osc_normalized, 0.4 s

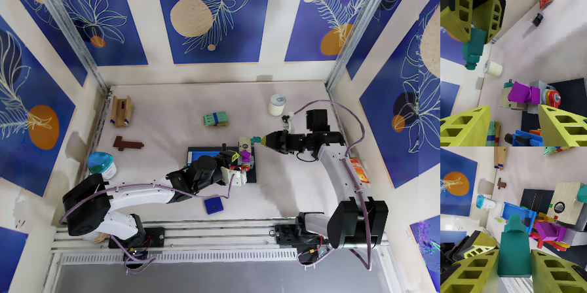R 269 -167 217, 28 85 -45, 22 -51 -83, 25. L 217 -68 176, 54 -76 -37, -65 -10 -75, 44. Camera -169 -15 949, 51 1 -86, -2 -100 -2

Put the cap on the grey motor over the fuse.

[0.063, -0.054, -0.049, -0.059, -0.436, 0.117, 1.00, 0.105, 0.031, 0.032, 0.107, 0.391, -0.070, 0.03]
